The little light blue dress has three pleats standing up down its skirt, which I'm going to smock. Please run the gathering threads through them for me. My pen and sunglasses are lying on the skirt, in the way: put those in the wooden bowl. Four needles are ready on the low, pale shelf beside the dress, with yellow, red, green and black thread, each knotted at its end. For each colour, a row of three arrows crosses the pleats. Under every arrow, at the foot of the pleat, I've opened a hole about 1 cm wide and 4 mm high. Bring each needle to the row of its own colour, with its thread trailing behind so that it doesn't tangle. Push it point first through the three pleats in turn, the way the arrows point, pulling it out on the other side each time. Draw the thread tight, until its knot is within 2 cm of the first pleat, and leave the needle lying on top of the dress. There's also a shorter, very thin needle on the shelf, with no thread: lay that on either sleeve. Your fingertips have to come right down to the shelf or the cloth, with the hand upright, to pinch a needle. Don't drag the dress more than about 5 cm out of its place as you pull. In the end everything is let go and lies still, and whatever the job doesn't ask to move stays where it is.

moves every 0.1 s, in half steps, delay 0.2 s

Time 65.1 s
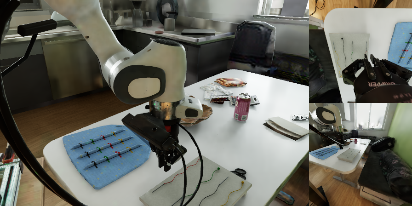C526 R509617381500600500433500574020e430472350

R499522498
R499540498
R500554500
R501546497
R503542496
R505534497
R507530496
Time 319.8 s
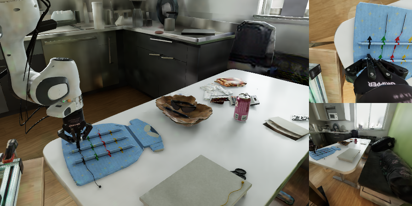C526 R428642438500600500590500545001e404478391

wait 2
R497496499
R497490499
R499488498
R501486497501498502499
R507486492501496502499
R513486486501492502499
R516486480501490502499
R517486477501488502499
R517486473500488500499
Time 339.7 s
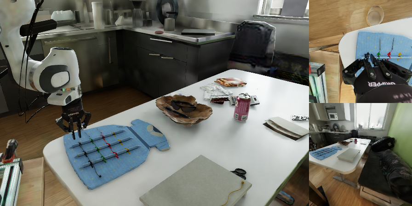C526 R424635447499600500586501551020e401476388

R507518501
R507518501
R507514501
R507512501
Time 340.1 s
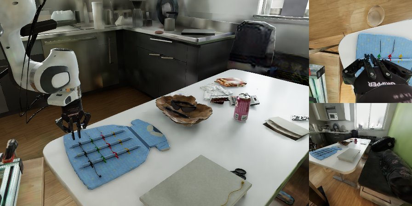C526 R424637448499600498586502551020e400477390

R511512499
R512512498
R513508500
R510502501
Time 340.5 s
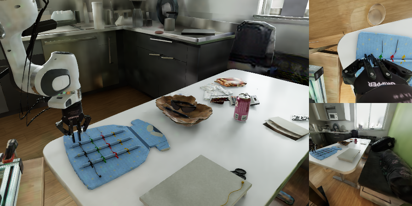C526 R424640447499600497586502551020e401479392

R509498504506498499500
R507494505506498499500
R507494505506498499500
R507494505
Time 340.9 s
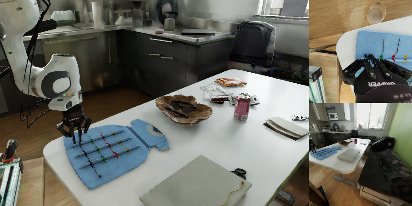C526 R424641447500600497586502551020e401480393

R505494502
R504496498
R502496495
R499496494
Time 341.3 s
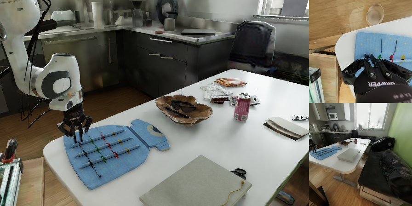C526 R425641448500600499586500551020e402480393

R499496494
R498496496
R499494498
R500494500
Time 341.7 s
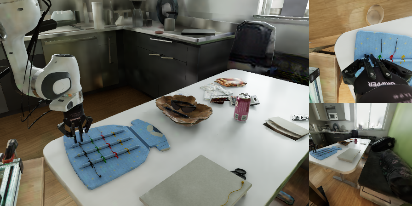C526 R425641448500600500586500552020e402480393

R500494500
R500494500
R499496498
hold
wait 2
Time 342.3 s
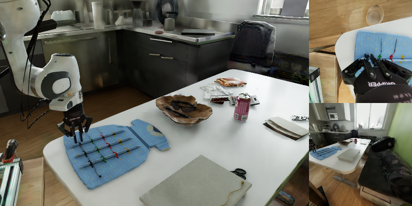C526 R425641448500600500586500552020e402480392

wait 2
R500506500
R500512500
R500512500
R501512502
R501512502
R501510502
R501510502
R501510502
R502510504
R502510504
R502508504
R503506505
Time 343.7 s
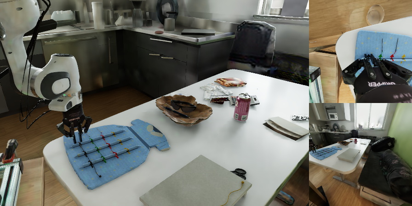C526 R425641447500600500586500552020e402480392

R504504507
R504502507
R503502505
hold
